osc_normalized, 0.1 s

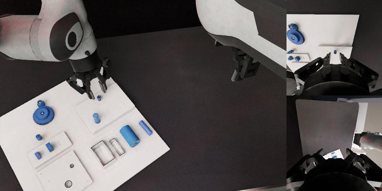R 339 -252 316, 2 -1 -100, -100 -3 -2, 85. L 483 39 65, -23 -10 -97, 42 -91 0, 32. Camera 1 -6 797, 51 -10 -85, -20 -98 0

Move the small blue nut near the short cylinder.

[0.000, 0.000, 0.000, 0.000, 0.000, 0.000, -1.00, 0.005, -0.003, -0.021, 0.000, 0.000, 0.000, 0.24]
